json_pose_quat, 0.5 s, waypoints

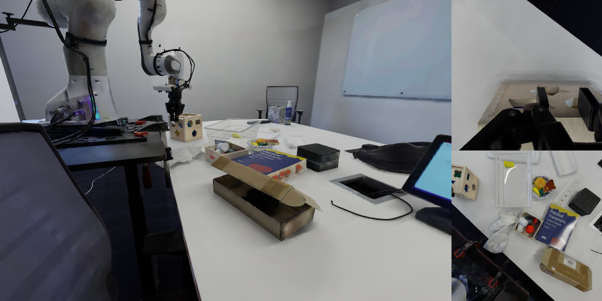R 307 353 128, -12 -8 -99, -52 86 0, 33. Camera 143 -812 315, 36 88 -31, 93 -38 0
{"arm": {"position": [0.307, 0.353, 0.128], "rotation": [0.070, 0.267, -0.961, 0.020], "gripper": 0.033}}

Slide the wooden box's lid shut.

{"arm": {"position": [0.297, 0.348, 0.158], "rotation": [0.068, 0.267, -0.961, 0.019], "gripper": 0.036}}
